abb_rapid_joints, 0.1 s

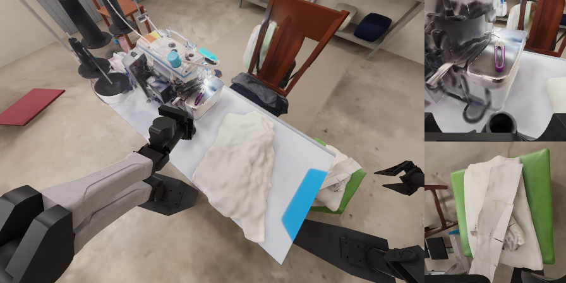R joints -40 136 81 -24 -20 2, 344 -617 -104, 35 14 -92, -59 -73 -34, 74. L joints -9 59 10 27 -5 -2, 298 368 66, 92 -6 -38, -6 -100 0, 46. Camera 33 181 586, 38 10 -92, 26 -96 0
T_ROB_R: MoveAbsJ [-40.5,136.2,81.4,-24.1,-19.7,2.3], vmax, fine, tool0;
T_ROB_R: g_MoveTo 74.0;
T_ROB_L: MoveAbsJ [-9.0,59.1,10.3,26.7,-5.2,-1.8], vmax, fine, tool0;
T_ROB_L: g_MoveTo 45.7;

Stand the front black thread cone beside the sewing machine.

T_ROB_L: MoveAbsJ [-9.2,59.1,8.7,27.1,-5.6,-2.1], vmax, fine, tool0;
T_ROB_L: g_MoveTo 35.6;
